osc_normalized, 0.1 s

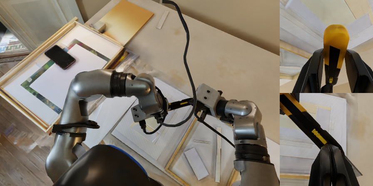R 360 -50 116, 7 69 -72, 98 8 17, 0. L 295 20 96, 37 -13 -92, 64 75 15, 26. Camera 105 -8 606, 35 23 -91, 56 -83 0

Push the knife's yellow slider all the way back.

[0.004, 0.004, -0.003, 0.004, -0.004, 0.003, 1.00, 0.000, 0.000, 0.000, 0.000, 0.000, 0.000, 1.00]
